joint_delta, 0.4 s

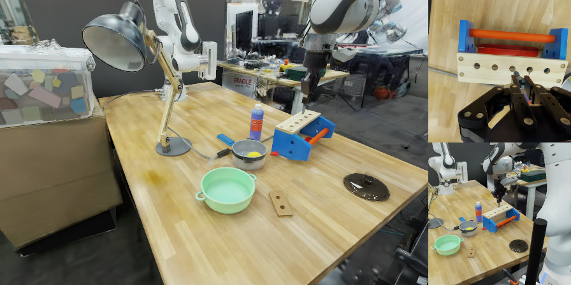R joints -7 22 -5 -109 4 131 -27, 615 -120 204, 0 1 -100, -21 98 1, 17. Camera 228 597 449, 69 -52 -50, -60 -80 0

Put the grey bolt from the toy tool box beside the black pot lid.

R502504498504494499508483
